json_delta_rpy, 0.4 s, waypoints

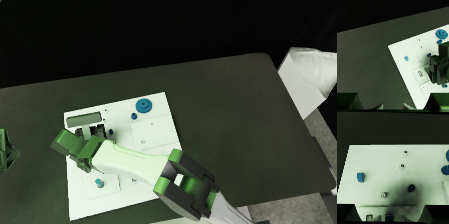R 383 160 35, 71 2 -71, 3 -100 0, 33. L 326 349 207, 64 -25 -73, -34 -94 3, 35. Camera 14 -4 827, 50 -9 -86, -19 -98 0

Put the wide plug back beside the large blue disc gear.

{"right": {"position": {"x": -5.3, "y": 1.6, "z": -3.8}, "rotation": {"roll": -0.5, "pitch": 0.3, "yaw": 0.0}}, "left": {"position": {"x": 0.0, "y": -0.1, "z": 0.0}, "rotation": {"roll": 0.0, "pitch": 0.1, "yaw": 0.0}, "grip": 0.46}}
